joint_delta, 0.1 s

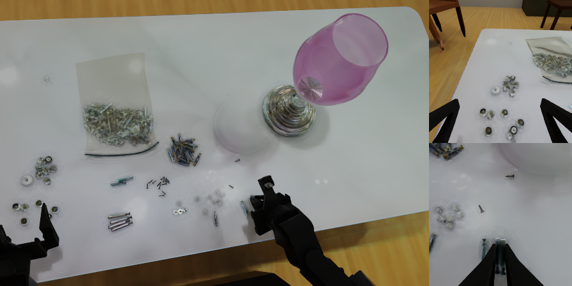R joints -9 25 34 -110 -21 -23 69, 394 -149 38, 55 15 -82, 27 -96 0, 11. L joints -4 -21 18 105 26 -8 -38, 438 381 125, 93 1 -36, 2 -100 2, 99. Camera 306 137 920, 27 -22 -94, -18 -97 18

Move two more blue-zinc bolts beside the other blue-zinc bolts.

R497500501501497503502489 L500500500500500500500499
